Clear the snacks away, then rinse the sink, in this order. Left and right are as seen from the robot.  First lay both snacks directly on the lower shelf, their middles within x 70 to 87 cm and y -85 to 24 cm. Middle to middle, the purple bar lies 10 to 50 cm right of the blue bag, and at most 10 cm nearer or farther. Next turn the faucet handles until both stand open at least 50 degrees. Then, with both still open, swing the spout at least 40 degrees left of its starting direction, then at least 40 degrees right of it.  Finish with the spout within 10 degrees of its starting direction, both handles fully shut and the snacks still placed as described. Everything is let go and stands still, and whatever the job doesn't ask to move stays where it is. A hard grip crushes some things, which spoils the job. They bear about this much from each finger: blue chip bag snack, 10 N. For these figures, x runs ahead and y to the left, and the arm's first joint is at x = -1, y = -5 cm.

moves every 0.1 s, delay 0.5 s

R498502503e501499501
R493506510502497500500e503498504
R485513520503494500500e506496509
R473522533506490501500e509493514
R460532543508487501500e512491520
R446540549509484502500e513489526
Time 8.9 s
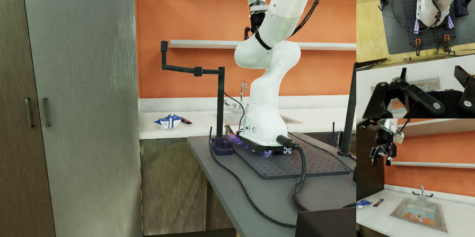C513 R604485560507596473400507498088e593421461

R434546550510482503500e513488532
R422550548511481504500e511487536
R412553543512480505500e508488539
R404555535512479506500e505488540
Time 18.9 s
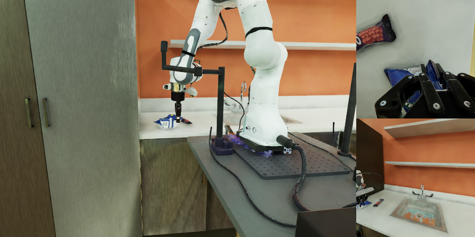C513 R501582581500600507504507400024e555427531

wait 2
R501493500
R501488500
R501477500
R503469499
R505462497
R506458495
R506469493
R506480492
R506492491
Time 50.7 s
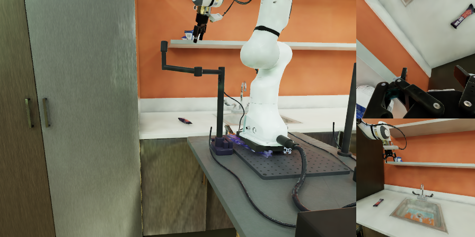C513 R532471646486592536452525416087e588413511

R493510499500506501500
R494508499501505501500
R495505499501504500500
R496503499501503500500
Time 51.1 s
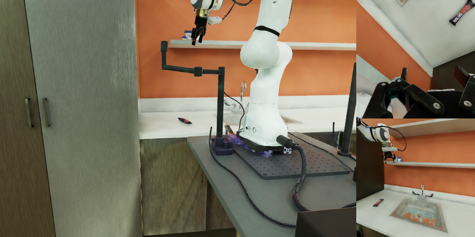C513 R530474645485592536448524418087e587413511

R497501499
R497501500
R497501500
R498501500
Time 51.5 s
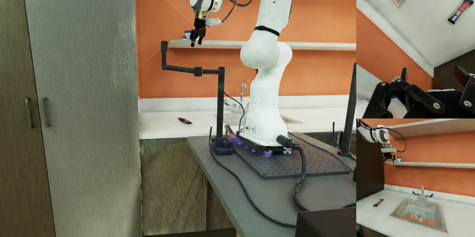C513 R529477645485592536444522420087e587413512

hold
hold
R502500500
R502500500
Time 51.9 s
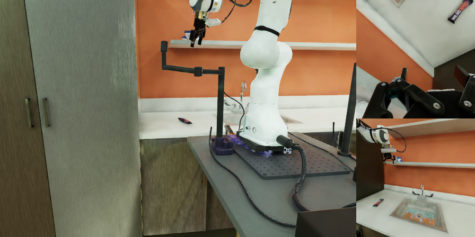C513 R529477645486592536443522421087e587413512

R502500500
hold
hold
hold
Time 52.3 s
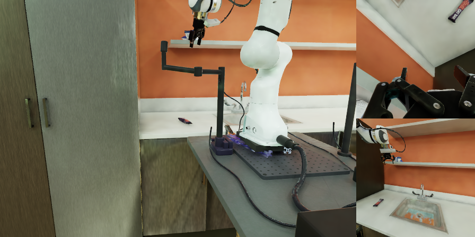C513 R528477645486592537443523421087e587413512

hold
hold
R499504500e500500500
R494519502500503501500e497501504
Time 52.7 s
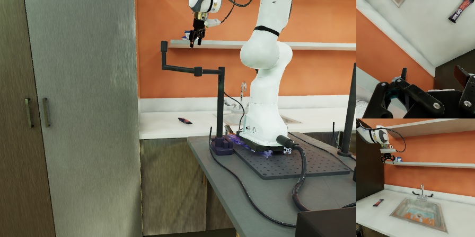C513 R528477645486592537442523422087e587413512

R488540503500506502500e492502510
R481566503499510502500e485504518
R474590500498513503500e478507526
R471609495497516504500e472510531
R472621486497517505500e467513534
R476626476497518506500e464515534
R480625464497519507500e461517531
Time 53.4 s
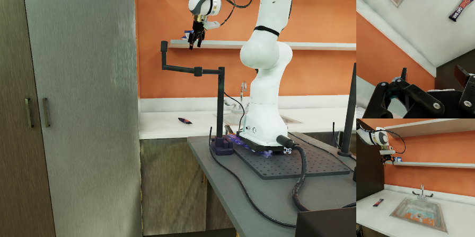C513 R526485645487592538438522424087e585413514

R486619454497519507500e459519528
R493609448497518507500e459520524
R500596445497516507500e461521520
R505581446497515507500e464520516
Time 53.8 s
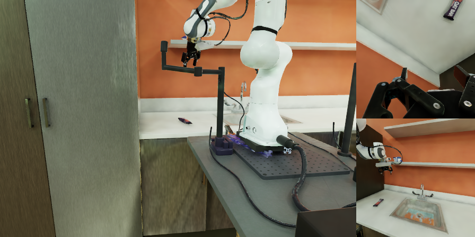C513 R519514642488592537428518433087e579415520

R509564452497513506500e469518512
R510547463497511505500e475515508
R509529477498508503500e482510504
R507514492500506501500e489506501
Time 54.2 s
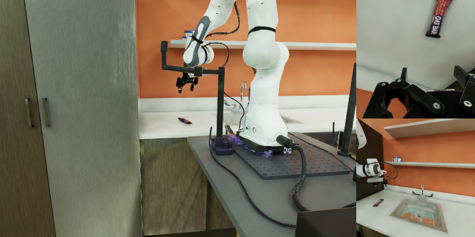C513 R513555625487593535415508448087e566421530

R504504501501504500500
R502500505501503500500
R502499506
R503499507
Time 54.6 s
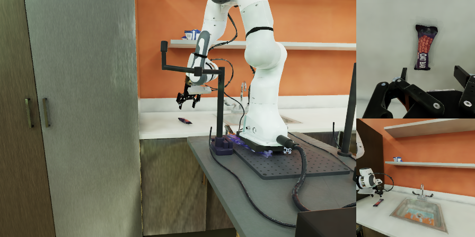C513 R515573609484593533410500457087e559426533

R503499506
R503500506
R501500504
R499500503
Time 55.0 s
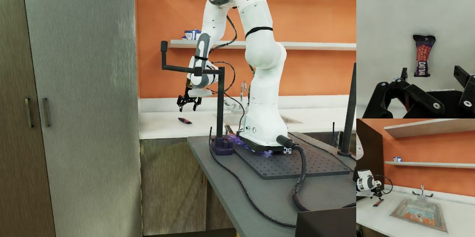C513 R515574608484593533409499459087e558427534

R499501502
R499501502
R500501502
R500501502
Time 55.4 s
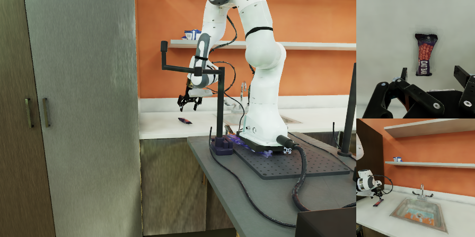C513 R516573609484593534408499460087e557427534

hold
hold
hold
hold
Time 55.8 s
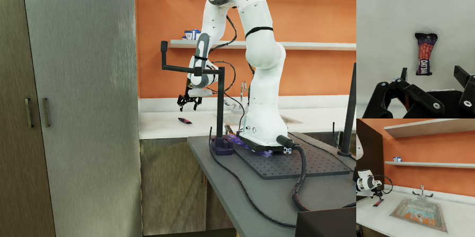C513 R516573609484593534408499460087e557427533

hold
R498514504
R496528509
R495528510
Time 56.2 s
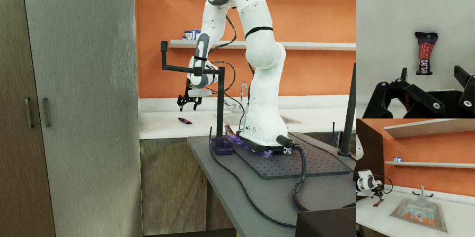C513 R516574610485593534408500460087e556428534

R492535513500499500479
R490538515500499502479
R491529513501500503481
R492525511501500503488
R492520510501500503500
R492513506501500504500
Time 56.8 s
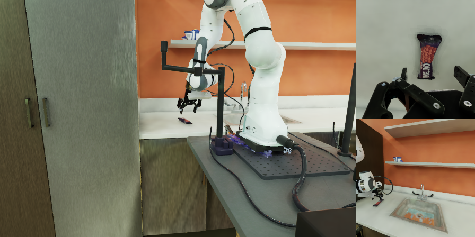C513 R516579611487593534408502460086e553431536

R492507504501500504500
R494503502501501504460
R495501501500501504460
R495499501500501504460
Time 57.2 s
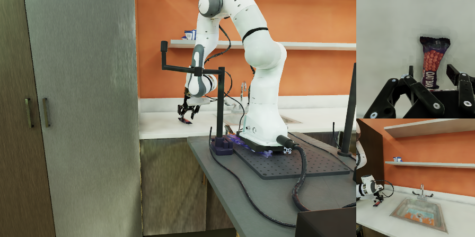C513 R515588614488594533409503459062e548438542

R496499500500500504460
R497500500500500503462
R499500500500500502467
R500500499500499501467
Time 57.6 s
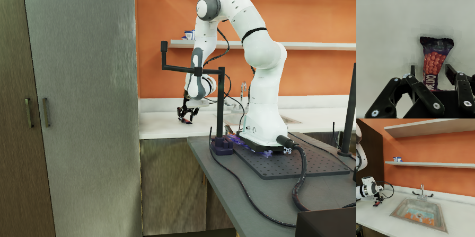C513 R514590615488593534409503459054e547440544

R500500498500499500467
hold
R500500498
R500500498
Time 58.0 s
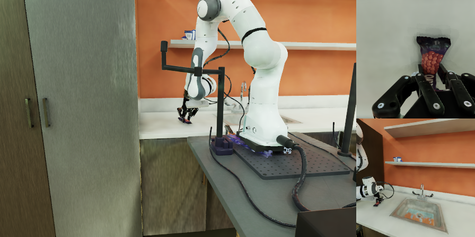C513 R513590616485593534408500460033e548440545

hold
R501493499
R501486499
R501473499
R502461499
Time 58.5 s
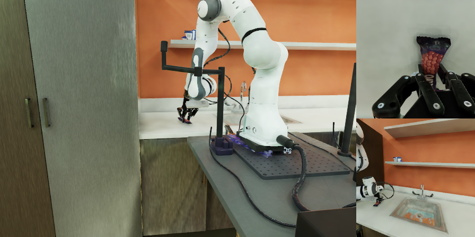C513 R513590616485593534408500460033e548440545

R504464498
R507472496
R509482494
R510490494498501497490
